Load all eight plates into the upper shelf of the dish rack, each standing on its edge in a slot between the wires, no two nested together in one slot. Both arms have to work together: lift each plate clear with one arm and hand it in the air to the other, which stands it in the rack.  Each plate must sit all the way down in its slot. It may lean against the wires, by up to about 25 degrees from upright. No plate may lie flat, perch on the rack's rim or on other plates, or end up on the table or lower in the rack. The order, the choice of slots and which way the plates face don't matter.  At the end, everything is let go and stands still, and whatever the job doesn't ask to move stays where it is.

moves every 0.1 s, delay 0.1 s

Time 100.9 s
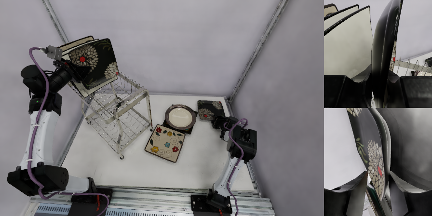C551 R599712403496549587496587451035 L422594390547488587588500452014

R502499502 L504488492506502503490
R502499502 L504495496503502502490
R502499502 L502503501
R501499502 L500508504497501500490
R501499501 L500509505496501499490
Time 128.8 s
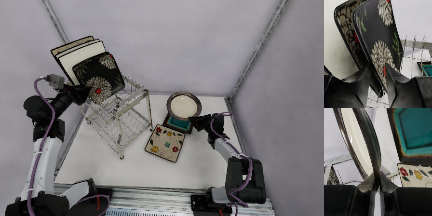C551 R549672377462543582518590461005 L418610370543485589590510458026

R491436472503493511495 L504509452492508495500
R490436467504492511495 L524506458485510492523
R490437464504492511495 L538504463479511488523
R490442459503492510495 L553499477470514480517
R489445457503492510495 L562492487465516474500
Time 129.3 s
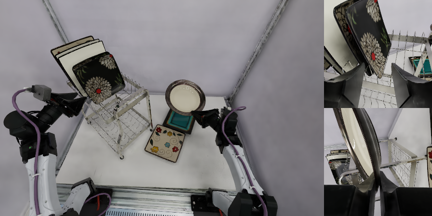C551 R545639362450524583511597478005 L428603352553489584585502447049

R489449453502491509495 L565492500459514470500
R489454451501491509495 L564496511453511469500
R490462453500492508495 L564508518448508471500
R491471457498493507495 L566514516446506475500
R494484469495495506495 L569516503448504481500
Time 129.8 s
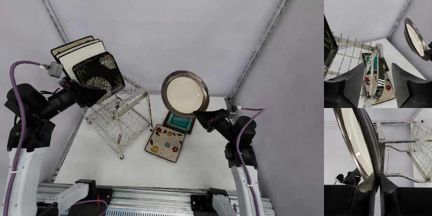C551 R539617341440509580507600495005 L455594352569504572566458438049

R497494482492497505495 L570514491451502485500
R500505497490499505495 L569511477457501490500
R503512507488501504495 L567515473459500493500
R505516515487503504495 L558523472462499498500
R507517519487504504495 L551527473466498501500
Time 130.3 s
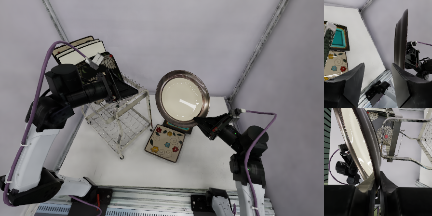C551 R536610330433504575506600500005 L486594341579524557553427457049

R507516521488505503495 L536527477472496503500
R507515521489505503495 L526523479478496503500
R507514521489505503495 L514518485484496503500
R507514521490505503495 L509514489488497502500
R506513519491505502495 L505511493491498502500
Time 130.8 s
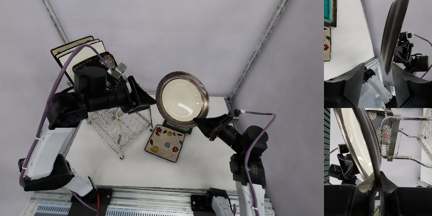C551 R536611330434506574504600496005 L497599333577538551556421474049

R506510515493504502495 L504509496493499502500
R505507510496504501495 L503508498494499502500
R503502504 L503508498495500502500
R500497497 L503508497495500502500
R498496495503498499495 L503507496496501501500
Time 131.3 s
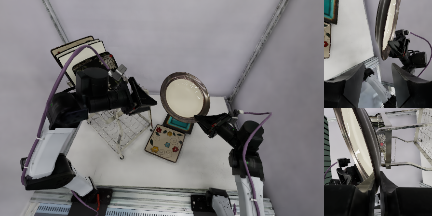C551 R539616337439512578502599486005 L497600333576540551557421477049

R497496494503497499495 L503507497496501501500
R497497496502498499495 L502505498497501501500
R497498497502498499495 L502504499
R498498498 L502503499
R499498498
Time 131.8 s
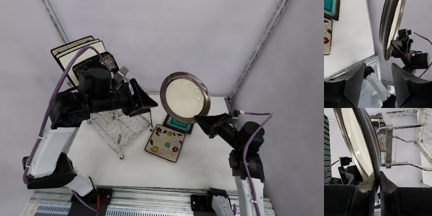C551 R539615336438511578502599487005 L498602332575543550558421481049

R499498499 L500497498
R499498499 L499497498
L499497498
L499497498
L499497498
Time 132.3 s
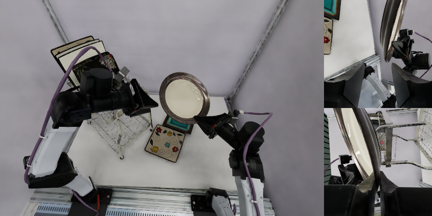C551 R538615335437511577502599488005 L498602332575543550558421481049

L499497498
L499497498
L499497498
L499497499
L499497499
L499498499
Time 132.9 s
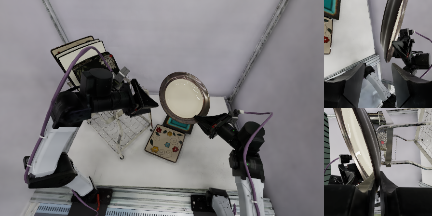C551 R538615335437510577503599489005 L498602332575543550558421480049

L499498499
L499498499
L499498500
hold
hold
hold
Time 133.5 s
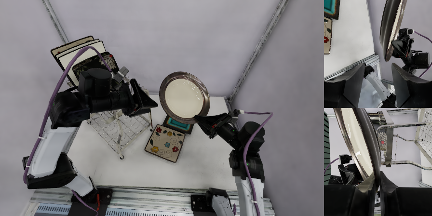C551 R538614335437510577503599489005 L498602332576543550558421480049

L511502501503494501500
L521505500506489502500
L531512512506489502500
L532518532504489501500
L532522550502489500500
L538526557501491500500
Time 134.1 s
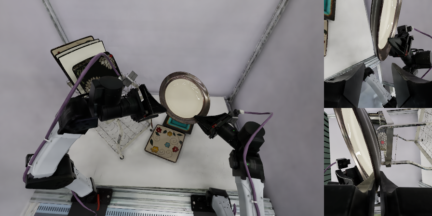C551 R538614335437510577503599489005 L508604332574539554558422477049

L538529551500493502500
L532527543499494502500
L519518530500495501500
L509506522501495499500
L502499517502496499460
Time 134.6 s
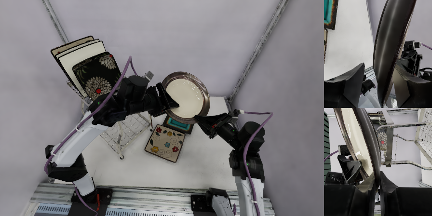C551 R538614335437510577503599489005 L518611341572542555560423479049

L501501515501496499460
L500502514501496500462
R500502500 L502501514501496499486
R500502500 L502502513501496499486
R500502500 L502502513501496499486
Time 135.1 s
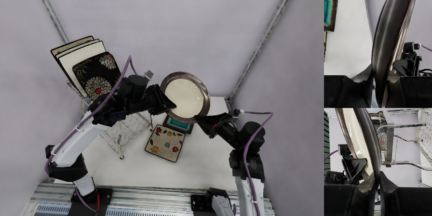C551 R538614335437510577503599490005 L518611341572542555560423479014

L501501512501496499490
L501501511501496499490
R506502494499500501531 L500486510503496497490
R512501489499500501531 L498471508505496495490
R521503480498498500527 L486464511509496496490
R526512476493497499500 L472453507514497496490
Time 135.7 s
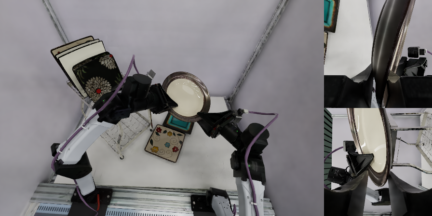C551 R543610333441505580504600496036 L521612345570543557561423482014

R530524501488493497500 L445443506522497498490
R530537527483490496500 L428432507529496500490
R529555554478487497500 L416416499536497499490
R533572571473488498500 L410402489541498499490
R531581569474490497500 L410397480545499500490
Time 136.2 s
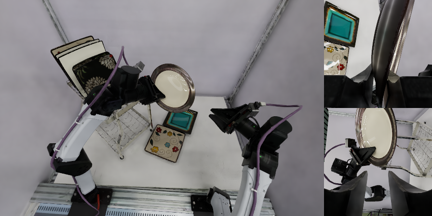C551 R557612343438513578515599495036 L499609357560542569573436476014

R524579559479490495500 L414398478547499502490
R516578547483489494500 L418409479547498508490
R511580542484488494500 L421418481546496514490
R509587538483487495500 L426428489543495521490
R507593535482487496500 L430436495541494527490
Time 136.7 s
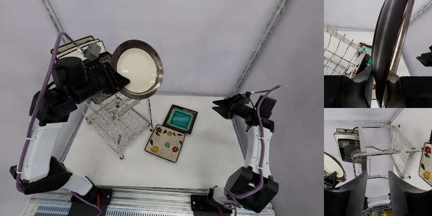C551 R570635370434529569527595485036 L465589360546520587585462464014

R504598528482486496500 L434448508535495529490
R501599522482486497500 L438455517531496529490
R497600515483486497500 L448463517527501520490
R494600509483485498500 L460470518524506513490
R491602502483485499500 L478475512521511506490
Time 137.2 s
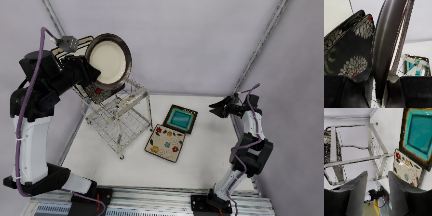C551 R575666386429540557538591483036 L434590375525519595597497475014

R489601497483484500500 L491473501520513503490
R485595489483485501500 L504460488522514501490
R481587484483485502500 L512447480525514501490
R474569480483486503500 L512442477525510501490
R469554479484487504500 L512441475524509502490
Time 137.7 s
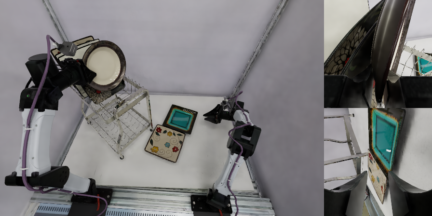C551 R575700393423547543546588486036 L427598382530521593595497470014

R467538478483489505500 L513443475522508502490
R468529477483491506500 L513447475521508502490
R473522475483494506500 L513448475520507501490
R478520473482496506500 L513448475520507501490
R483518472482497506500 L511450476519506501490
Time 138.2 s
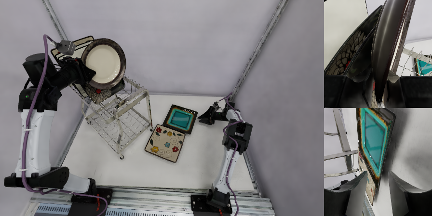C551 R568705395421548538548587490036 L428595381532517593595498468014

R486518472482498506500 L509457480517505501490
R487518472482498506500 L506469488513503501490
R487518472482498506500 L503483499507501501490
R487518472482498506500 L500497508
R486518472482498506500 L498508512497498500490
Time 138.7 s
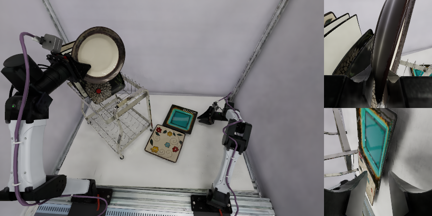C551 R568705395421548538548587491036 L431581373537500593593505463014

R487517473482498506500 L497511512496498500490
R488514474483498506500 L498511510496498499490
R491507478485499505500 L498508506497498499490
R494501483489499504500 L498505502
R497496488492500503500 L498503499
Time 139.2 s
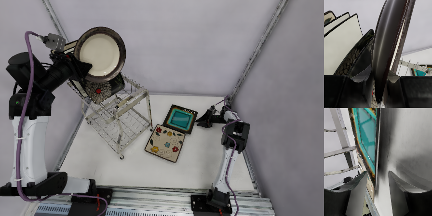C551 R565710390418549530545587481036 L431583376537502593593504463014

R498495492494500502500 L499503499
R499496496496500502500 L499503499
R500496498 L500503499
R501496501 L500503498
R501497503 L500503498
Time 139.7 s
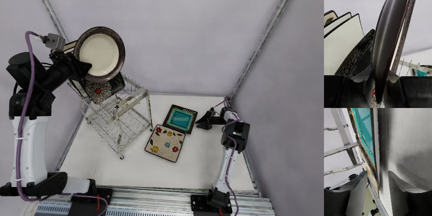C551 R564710387417549527543587477036 L430583377536502593593504464014

R501497504 L501502498
R502497505 L501500497
R501497504 L501499497
R501498503 L501498497
L500499497
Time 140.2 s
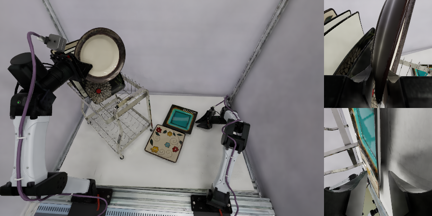C551 R564709388417549528544587478036 L430584377536503593593503464014

L500499497
L500499497
L500499498
hold
hold
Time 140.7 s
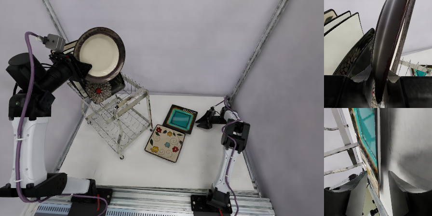C551 R564709388417549528544587478036 L430584376536502593593503464014

L500502502
L500502502
L500501502
L500501502
R496500502501500499500 L499508499499501502490
R492501503 L497515497499501503490
R489501504 L496521495498501504490
R485502503 L496519493500501505490
R483502502 L496510493504501505490
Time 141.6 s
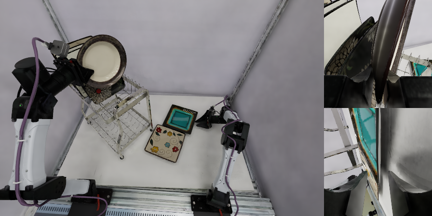C551 R563710390417548529544587479036 L430594375535511593593501464014

R483501502 L497506494507501505490
R483500502 L498504496508501504490
R483499503 L498504498509501504490
R483498504 L498505500509501504490
R483495505 L498507501509501504490
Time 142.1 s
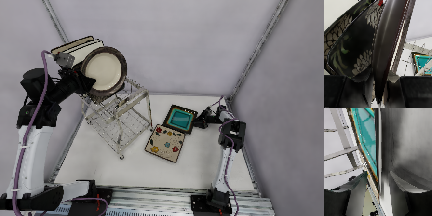C551 R558712391417548527543588478036 L429603373535513593593501464014

R483494506 L498507501509501503490
R483494505 L498507501510501503490
R488493504 L499505500510501503490
R492493502502501498500 L499503500510501503490
R497492502502501497464 L500503499509502503490
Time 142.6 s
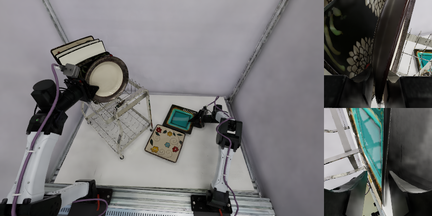C551 R552713393416547527542588478036 L429613373535512593594502465014

R499492501502501497464 L501502500508502503490
R499491501502501497476 L501499500508502503490
R498487500503500499493 L501499500508502503490
R498487500502500499493 L501501501506502503490
R498487500501500499493 L501502502505502503490
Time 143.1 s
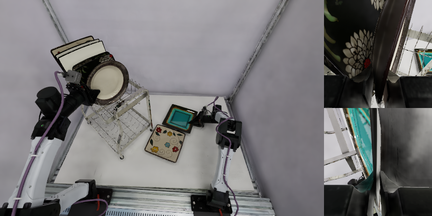C551 R553714393417549528544587478007 L429616372535508593594503465014

R498487500 L501501503504502503490
R499488500 L501501503503502503490
R499489500 L501500503502501503490
R499491500 L501500503502501503490
R499492500501500503493 L501500503502501503490
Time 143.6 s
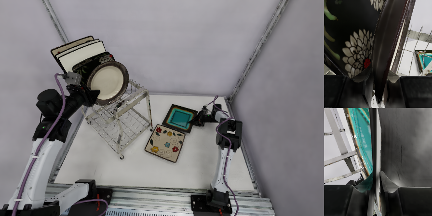C551 R553713393419552528547585477007 L429616372535506593593504465014

R499493500502500503493 L500500503502501503490
R499494500502500503493 L500500503502501502490
R499495501502499503493 L501500502
R499496502503499502493 L501501502
R499496503503499502493
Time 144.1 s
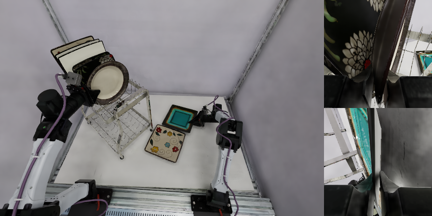C551 R552712393419552528546585476007 L429615373535505593593506464014

R499496502503499502493
R499496502503499502493
R499496502503499502493
R499497501502499502493
R499497501
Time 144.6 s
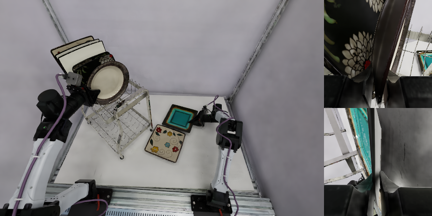C551 R553712393419551529546586477007 L429615373536505593593507464014

R499497500
R499498500
hold
hold
hold
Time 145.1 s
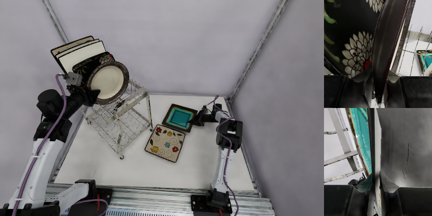C551 R552711393418549528545587478007 L429615373536505593593507464014

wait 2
R504496500 L500502500499500500514
R506491499 L500502500499500500513
R511481498 L500501500499500500512
R513472496 L500511499494500500500
R515456495499500499493 L497514492493500500500
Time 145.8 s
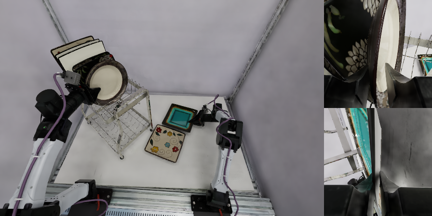C551 R554708393418550528545587479007 L429611373536499593593509464026

R515443493 L494513485493500500500
R509431490498502498493 L489512470493500500500
R502424486498503498493 L486512457492500500500
R495419480498506498493 L486514448492501499500
R493417477497508498493 L487520448490502499500
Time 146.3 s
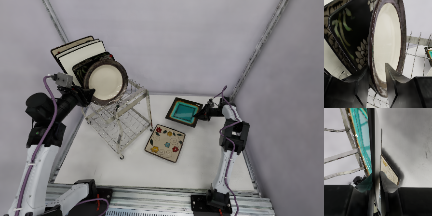C551 R558687392419550531546587481007 L424606363534495594593512467026

R490420473495511498493 L496528452485503496500
R488427468493513498493 L505532455482504492500
R487438464491514499493 L527530458475506483524
R487446464490515498493 L543522457471506476524
R488452464491517498493 L554510468467507467517
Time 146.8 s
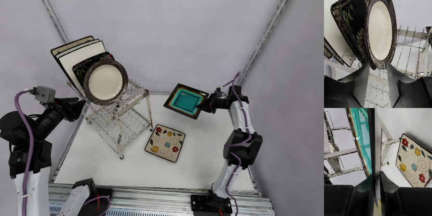C551 R553651380421545542542589483007 L428604344541497591591504459049

R489455464492518498493 L553504478464504463500
R490458462493520499493 L546509498458499461500
R492458463495520499493 L547515513454496462500
R493462462496521501493 L555522518454494466500
R494464463498521502493 L559522515456493469500
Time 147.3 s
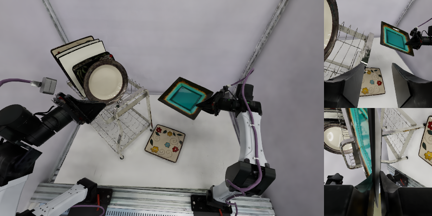C551 R544624357425540553534591478007 L461595334563505578567445450050

R496470462498522504493 L561521508462491473500
R497471465499523504493 L560517503467490476500
R500477471500523505493 L560519497471490480500
R503480478501523505493 L560514490476490481500
R507490492500521505493 L553511487480490483500
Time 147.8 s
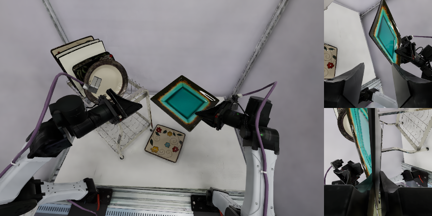C551 R537610332428531562523595478007 L490600329568517571549417473050

R511495506499521504493 L547509485483490485500
R515501522498520502493 L533508489487490489500
R517504532498519500493 L522505491490490492500
R519506540499518498493 L510505497494491495500
R520507543500517497493 L504505499496492498500
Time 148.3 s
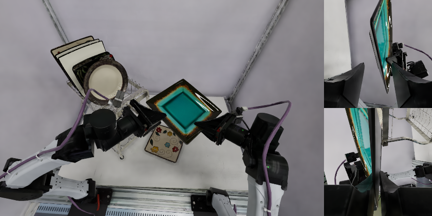C551 R535606321428527564514596476007 L508601320570516570533406489050

R519507542501517496493 L499508502497493501500
R519506542502516495493 L497511504498494504500
R519505541502516495493 L497514505498495506500
R519504541503516495493 L497514504499495507500
R518504539503516495493 L497515504499496507500
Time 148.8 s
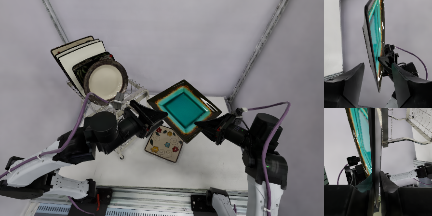C551 R535607323429527565513596474007 L508599320569515571530405491050

R516502533504514495493 L497515504499496508500
R515500526505513495493 L497514503499497507500
R513498519505511495493 L497513501499498507500
R509495510506509495493 L497510500499499506500
R506494505505506496493 L498507499500500504500
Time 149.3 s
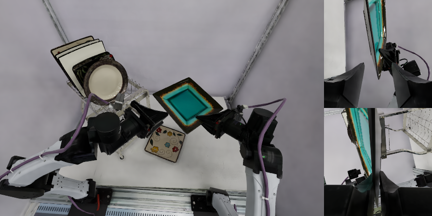C551 R539609331436530571513595472007 L507602321566518573534406492050

R504494502504504497493 L499504500
R502495499503502498493 L500502500
R500495497
R499495496
R499495497
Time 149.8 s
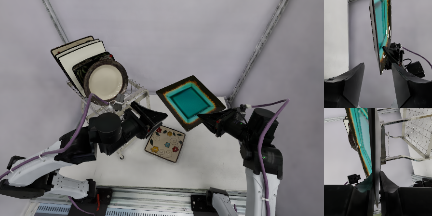C551 R540609332440530574514595473007 L507603321565519573536407493050

R499496498
R499497499
hold
hold
hold
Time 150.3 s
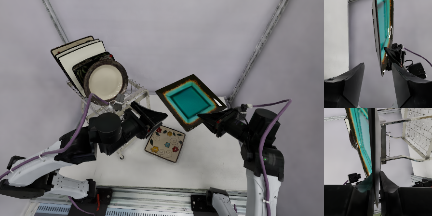C551 R540608332440529575515596474007 L507603321565519573536407493050

hold
hold
L500498499
L500498499
L499498499
L499498499
